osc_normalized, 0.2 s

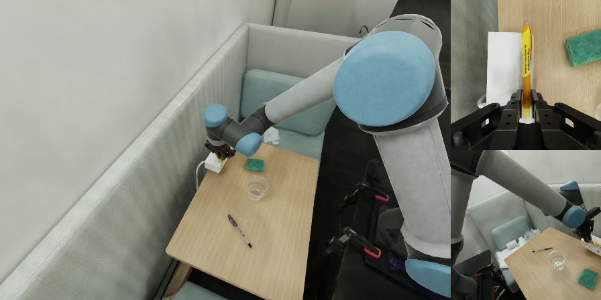R 649 -3 110, 3 -26 -97, -99 -15 1, 11. Camera 362 502 817, 31 -58 -75, -85 -53 6

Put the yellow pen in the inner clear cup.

[0.001, -0.001, 0.057, 0.000, 0.000, 0.000, 1.00]
